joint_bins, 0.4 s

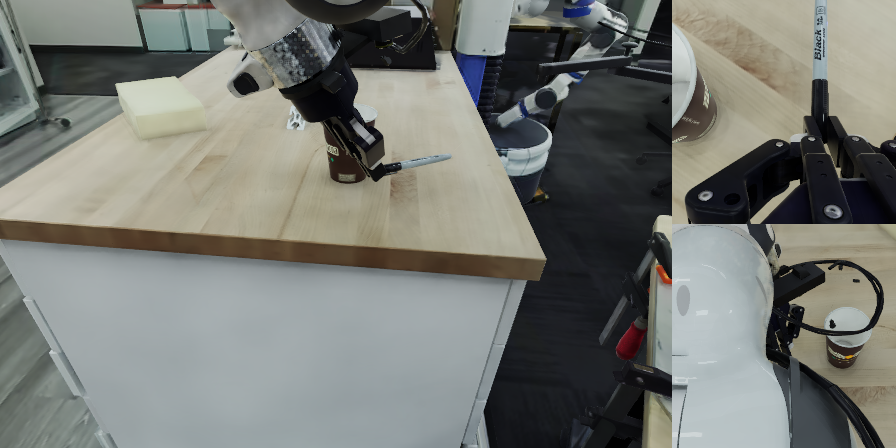R joints 23 26 3 -98 -18 97 -28, 519 165 75, -28 -45 -85, -87 50 2, 12. Camera 283 612 324, 46 -69 -56, -84 -55 0

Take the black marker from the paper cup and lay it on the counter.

129 139 128 123 124 142 133 0
